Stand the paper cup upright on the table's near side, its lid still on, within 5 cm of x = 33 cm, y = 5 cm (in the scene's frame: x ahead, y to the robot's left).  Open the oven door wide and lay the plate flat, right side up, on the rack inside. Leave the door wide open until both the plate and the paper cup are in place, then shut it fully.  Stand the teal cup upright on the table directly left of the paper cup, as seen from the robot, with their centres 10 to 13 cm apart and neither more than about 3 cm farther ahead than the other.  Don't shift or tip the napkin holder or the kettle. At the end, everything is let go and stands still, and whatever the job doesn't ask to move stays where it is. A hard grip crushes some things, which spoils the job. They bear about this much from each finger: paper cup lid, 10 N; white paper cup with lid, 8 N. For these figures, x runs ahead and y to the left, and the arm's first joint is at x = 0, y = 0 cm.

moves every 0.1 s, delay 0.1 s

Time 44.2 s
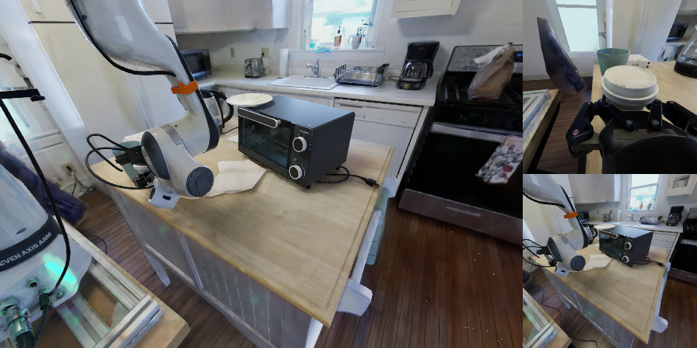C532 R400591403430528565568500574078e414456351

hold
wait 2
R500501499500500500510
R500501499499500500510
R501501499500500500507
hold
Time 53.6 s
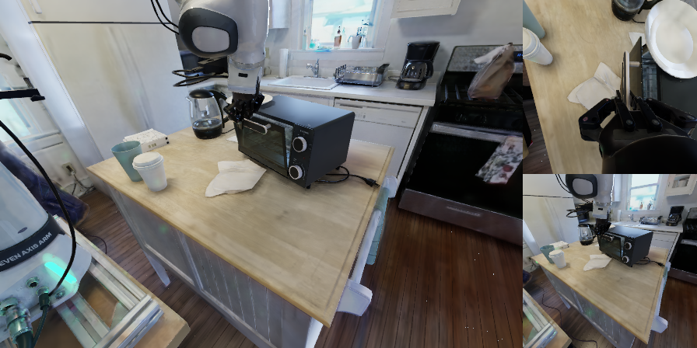C532 R480560413485588546575480563022e398444334

R482511482520497496500
R483512481520497496500
R483517479519498494500
R482521477518498492500
R481526476516499489500
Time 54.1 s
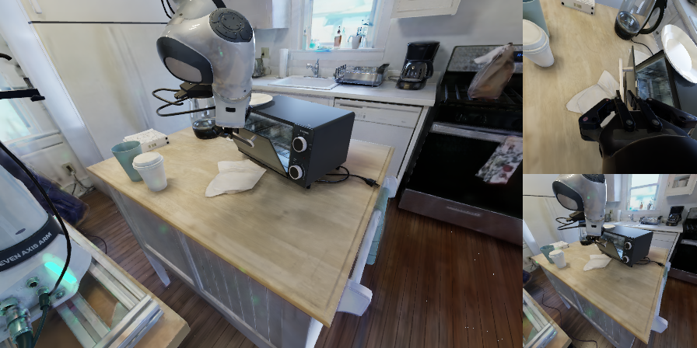C532 R472565408484576563571465561022e395443330

R480530475515500487500
R487522480510501489500
R490525481509502488500
R493529482509503486500
R497524485507503488500
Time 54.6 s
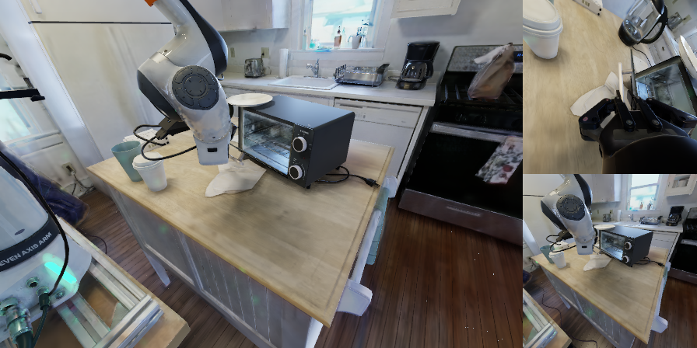C532 R463575402490565575565447554022e396443329

R497532484507503488500
R499537485508502487500
R502539487509502487500
R504541487508502488500
R507539489506502489500
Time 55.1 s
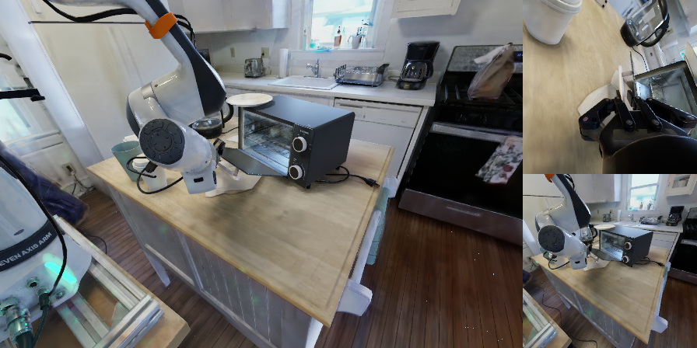C532 R458585399499556583557432547022e401445333

R509536491505502490500
R511526493503503493500
R513518494502503495500
R513505485501503496500
R513494475500503497500
